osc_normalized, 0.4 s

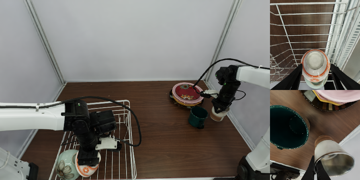R 313 -419 112, 3 -3 -100, 59 -81 5, 4. L 92 174 116, 2 2 -100, -100 -6 -2, 68. Camera -170 11 657, 77 0 -63, -1 -100 -1

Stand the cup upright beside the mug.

[-0.002, -0.002, -0.073, 0.006, 0.015, 0.019, 1.00, -0.005, 0.003, -0.070, -0.005, -0.002, 0.000, -0.44]
